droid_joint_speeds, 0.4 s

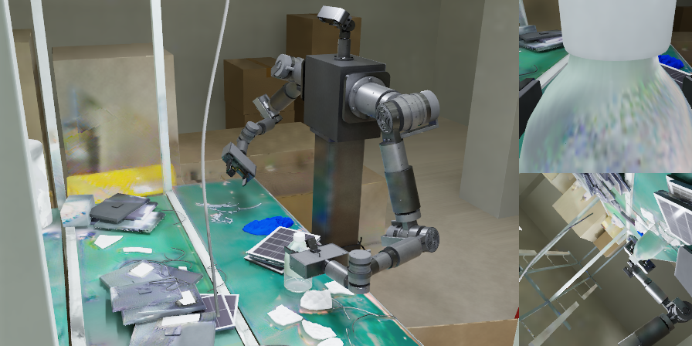R joints 108 -38 -131 -117 -71 -24 -107, 341 -173 201, 40 90 -16, -67 16 -73, 80. L joints -80 -75 67 -96 -103 102 88, 313 350 149, 13 -99 -8, -99 -14 1, 70. Camera 951 1735 944, -32 -88 -34, -94 35 0

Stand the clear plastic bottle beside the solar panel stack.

[0.00, 0.00, 0.00, 0.00, 0.00, 0.00, 0.00, 0.00, 0.01, 0.02, -0.03, -0.18, -0.06, -0.01, -0.18, 0.63]
